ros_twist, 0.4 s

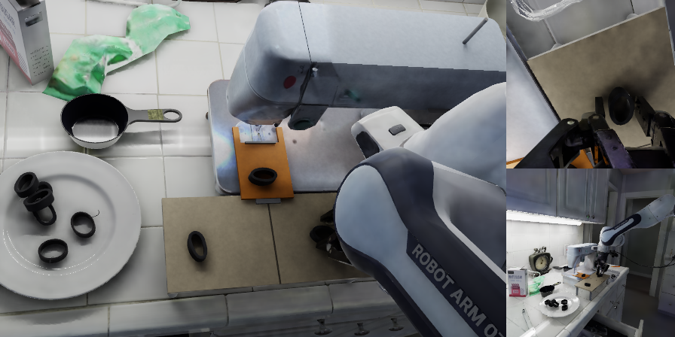R 651 -91 90, 5 14 -99, -94 34 0, 36. Camera 457 198 709, 41 -27 -87, -12 -96 25

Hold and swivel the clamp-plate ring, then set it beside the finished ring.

twist: {linear: {x: 0.002, y: 0.003, z: 0.045}, angular: {x: 0.01, y: 0.00, z: -0.02}}
gripper: {position: 0.038}
